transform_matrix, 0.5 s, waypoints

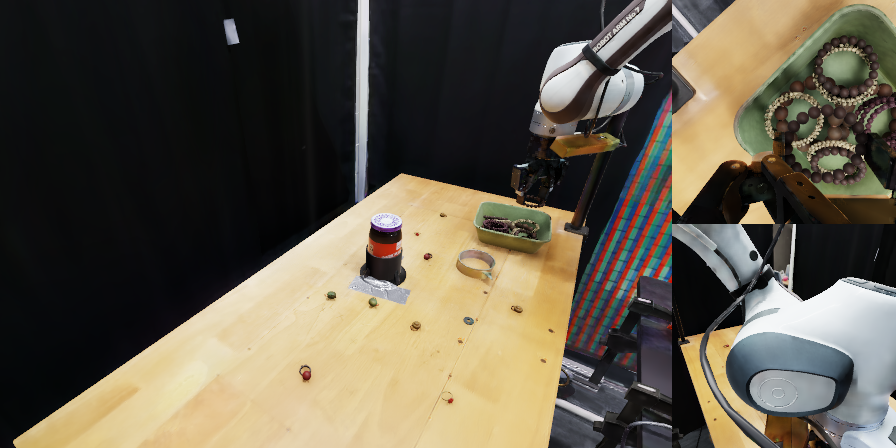R 465 -251 108, -1 -2 -100, 58 82 -2, 62. Camera 357 658 484, 55 -67 -50, -78 -63 -1
matrix: -0.815 0.579 -0.008 0.465 0.579 0.815 -0.021 -0.251 -0.006 -0.022 -1.000 0.108; gripper: 0.062

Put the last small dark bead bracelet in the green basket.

matrix: -0.826 0.564 0.000 0.464 0.564 0.826 -0.001 -0.271 0.000 -0.001 -1.000 0.074; gripper: 0.022
